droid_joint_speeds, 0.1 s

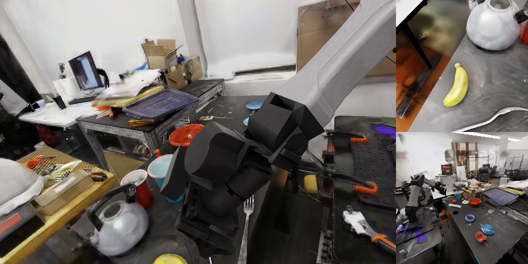R joints 47 126 92 -11 14 16, 398 384 89, 64 33 -70, 44 -90 -2, 58. Camera 229 544 439, 55 -69 -47, -83 -51 -22

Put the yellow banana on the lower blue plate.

[0.04, 0.04, 0.04, 0.04, 0.00, -0.01, 0.22]
